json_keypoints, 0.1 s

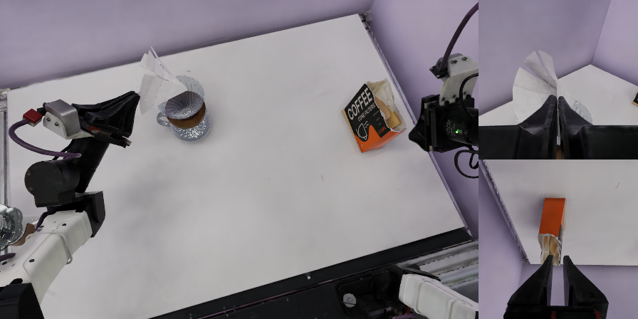R 290 -413 215, 59 2 -80, -4 100 0, 13. L 479 120 272, 69 -66 30, -72 -68 16, 0. Camera 138 -3 781, 31 -8 -95, -25 -97 0
{"right": {"points": [219.0, -415.2, 311.1, 290.8, -429.2, 214.6, 289.6, -396.1, 214.6]}, "left": {"points": [396.3, 199.7, 235.5, 471.4, 113.5, 273.4, 486.2, 127.3, 270.0]}}

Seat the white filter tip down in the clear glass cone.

{"right": {"points": [218.8, -414.6, 311.3, 291.2, -428.9, 215.1, 290.0, -395.3, 215.1]}, "left": {"points": [395.3, 190.0, 223.9, 473.3, 102.7, 252.1, 487.3, 116.8, 250.0]}}
